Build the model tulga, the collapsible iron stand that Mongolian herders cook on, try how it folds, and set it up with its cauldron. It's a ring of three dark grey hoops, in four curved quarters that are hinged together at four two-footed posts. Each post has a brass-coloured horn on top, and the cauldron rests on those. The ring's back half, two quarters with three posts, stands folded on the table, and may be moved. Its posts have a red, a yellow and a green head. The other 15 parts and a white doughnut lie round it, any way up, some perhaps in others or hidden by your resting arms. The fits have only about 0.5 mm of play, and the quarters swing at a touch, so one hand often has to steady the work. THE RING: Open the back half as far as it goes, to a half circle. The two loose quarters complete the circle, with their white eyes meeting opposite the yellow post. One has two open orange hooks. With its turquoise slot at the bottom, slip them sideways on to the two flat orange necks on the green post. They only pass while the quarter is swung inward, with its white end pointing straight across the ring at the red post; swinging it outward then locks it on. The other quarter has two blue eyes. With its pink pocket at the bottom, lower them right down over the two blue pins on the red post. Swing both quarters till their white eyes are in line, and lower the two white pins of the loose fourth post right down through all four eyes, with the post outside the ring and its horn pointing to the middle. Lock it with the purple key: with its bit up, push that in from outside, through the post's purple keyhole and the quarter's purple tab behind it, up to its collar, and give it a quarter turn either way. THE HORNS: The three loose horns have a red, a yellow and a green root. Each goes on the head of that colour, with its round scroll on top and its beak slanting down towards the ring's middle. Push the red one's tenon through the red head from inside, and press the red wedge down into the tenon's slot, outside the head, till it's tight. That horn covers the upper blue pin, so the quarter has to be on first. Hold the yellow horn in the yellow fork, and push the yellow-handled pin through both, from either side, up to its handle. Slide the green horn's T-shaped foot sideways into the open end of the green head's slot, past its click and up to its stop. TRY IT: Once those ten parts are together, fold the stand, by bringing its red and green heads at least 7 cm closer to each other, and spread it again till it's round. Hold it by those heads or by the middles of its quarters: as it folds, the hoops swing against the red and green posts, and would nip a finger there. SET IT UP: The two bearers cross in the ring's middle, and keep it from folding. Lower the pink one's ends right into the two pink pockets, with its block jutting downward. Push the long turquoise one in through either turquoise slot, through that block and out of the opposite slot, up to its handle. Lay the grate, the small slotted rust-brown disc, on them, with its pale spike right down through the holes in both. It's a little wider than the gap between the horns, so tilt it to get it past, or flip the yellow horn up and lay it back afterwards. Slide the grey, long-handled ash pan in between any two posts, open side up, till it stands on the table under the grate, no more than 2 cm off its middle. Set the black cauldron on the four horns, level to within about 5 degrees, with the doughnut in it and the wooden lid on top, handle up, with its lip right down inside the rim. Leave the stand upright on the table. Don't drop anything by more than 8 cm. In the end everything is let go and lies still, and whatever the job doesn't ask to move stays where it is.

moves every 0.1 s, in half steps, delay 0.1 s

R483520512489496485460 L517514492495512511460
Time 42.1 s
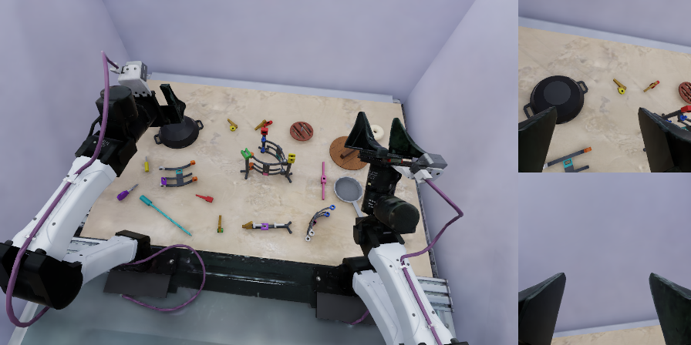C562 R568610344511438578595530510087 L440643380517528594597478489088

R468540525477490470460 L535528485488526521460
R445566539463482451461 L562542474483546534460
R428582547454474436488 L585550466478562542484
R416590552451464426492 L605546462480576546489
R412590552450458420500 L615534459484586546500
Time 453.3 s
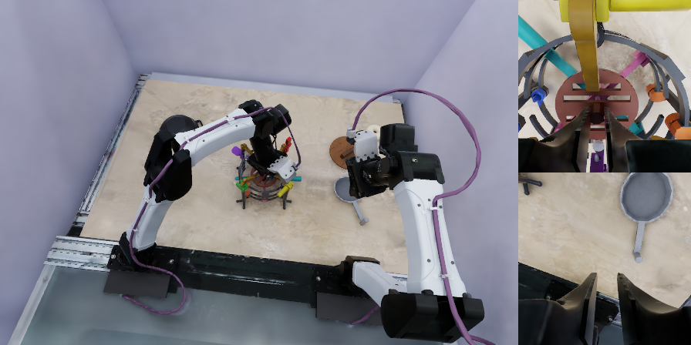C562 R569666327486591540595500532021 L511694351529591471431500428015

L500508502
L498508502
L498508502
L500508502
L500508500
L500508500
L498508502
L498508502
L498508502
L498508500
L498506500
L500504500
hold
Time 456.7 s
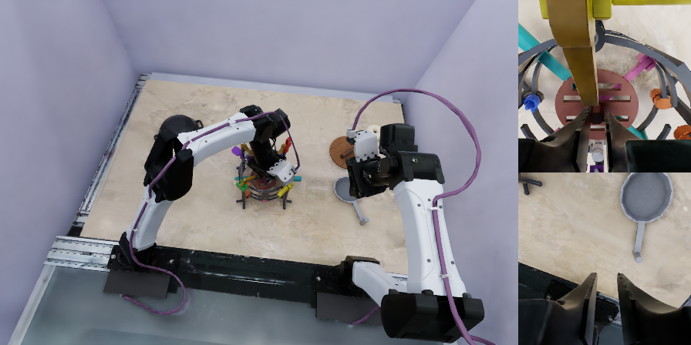C562 R569666327486591540595500532021 L511699351529591472431500428015

L500504498
L500504498
R502506498497516506518 L500502498498500500518
R504512496491532513518 L500504496498500500518
R511524493486554519514 L498502496498500500516
R517534490478572526500 L498498496
R523546488473586531500 L496488496498500502500
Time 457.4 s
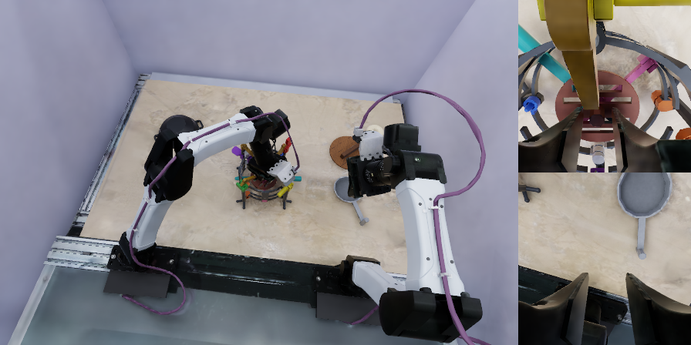C562 R571668327489591539599506514040 L511699351530591472430500428031

R525554486471594535500 L493480495
R523556486471596535500 L491472493496500504500
R523554486473598535500 L489462493
R521550490475598534500 L487442491496500504500
R523552490475598534500 L491424495498500502500
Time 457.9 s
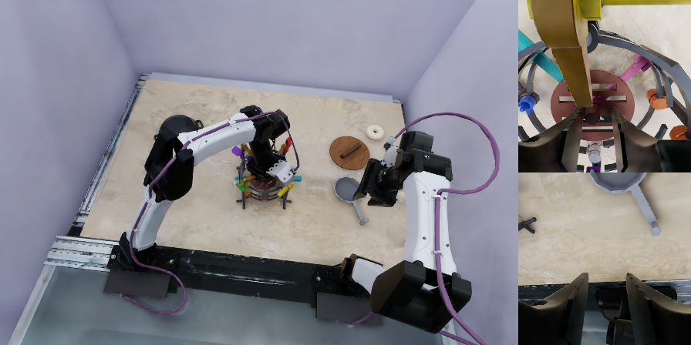C562 R579676324492595528587521455040 L510698350528591470431498428031

R523552490475600532500 L494414497
R523552490475600532500 L494412497
R523550488475600532500 L494418501500496502500
R523550488477600532500 L494426505502492500500
R523552488475600532500 L474442506504472500500
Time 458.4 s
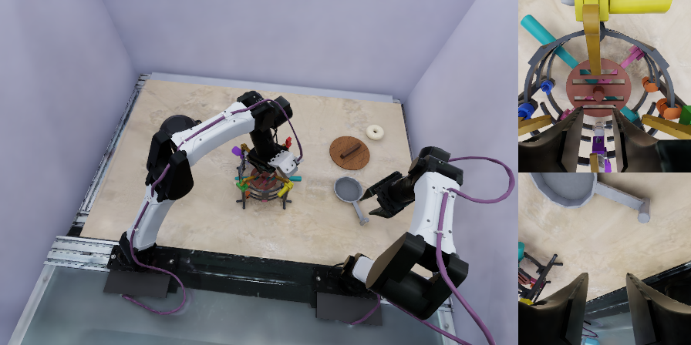C562 R586685322489597520541523412040 L512685351530591472431501428031

R523552488475600530500 L454454506506454501500
R523552488475600530500 L409456498504426504500
R523550486475600530500 L384438503512408503500
R519548484475592528500 L364426503516394501500
R515544485477584528500 L351428498514386503500
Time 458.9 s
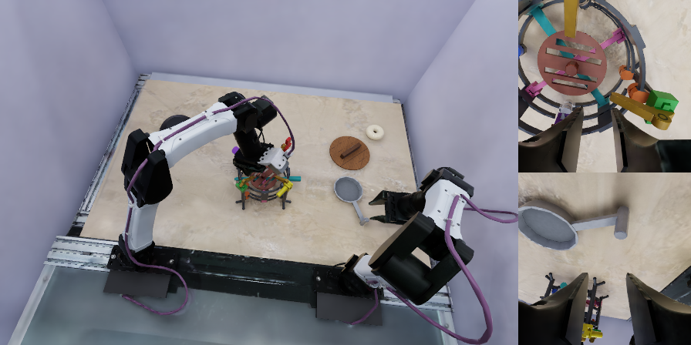C562 R593693320484598515481512403040 L494682347532593480461494408031

R507538485480566524500 L351440498514384501500
R501530486482552522500 L351450498512382503500
R493520487487530515500 L351454498510382501500
R487514487491516511500 L351454498510384499500
R483510488493508509500 L351456496512386497500
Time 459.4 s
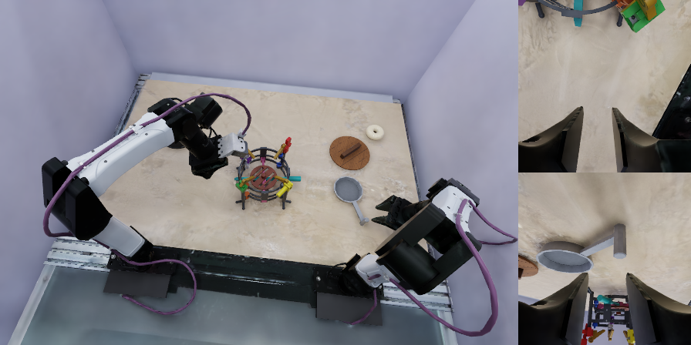C562 R596697319481597514453503412040 L463675343534594505527495404031

R483510488493506509500 L351458494512388497500
R483508488495504509500 L363462493512398497500
R483508488495504509500 L371464492512406497500
R485508487495502509500 L395472492510426497500
R489504491495502507500 L415476492508442499500
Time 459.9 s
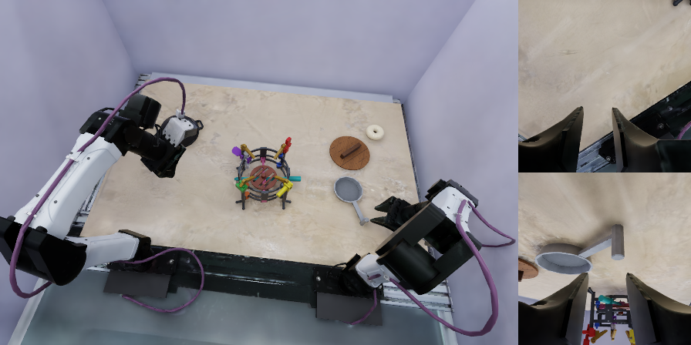C562 R595698318479597513452501412040 L437670342527591530577498437031

R491502495 L449482495506464501500
R491500495 L472488497504480502500
R493500495 L486490497502488504500
R496500496 L490490499504492504500
R496500498 L490488501504492504500
